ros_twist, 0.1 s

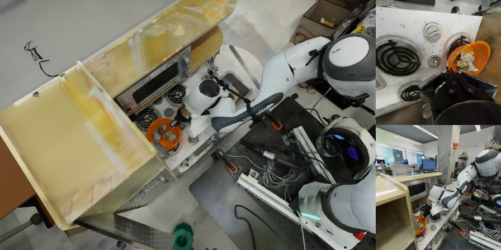R 588 180 64, 19 33 -92, -6 94 33, 6. Camera 306 333 973, 25 -20 -95, -63 -78 0

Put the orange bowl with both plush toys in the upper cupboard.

twist: {linear: {x: -0.007, y: -0.020, z: 0.068}, angular: {x: 0.00, y: 0.00, z: 0.00}}
gripper: {position: 0.000}
